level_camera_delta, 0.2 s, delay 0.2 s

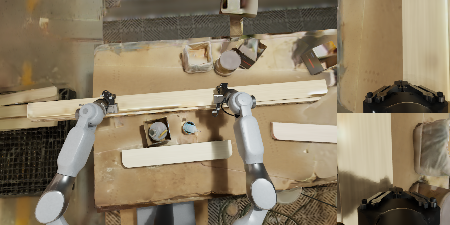R 278 1013 295, -7 87 49, -5 -50 87, 0. L -310 1015 250, 7 86 50, 8 49 -87, 0. Camera 1088, 0 99 14, 100 0 0

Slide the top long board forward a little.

R500504469499499499500 L503502470499501500500
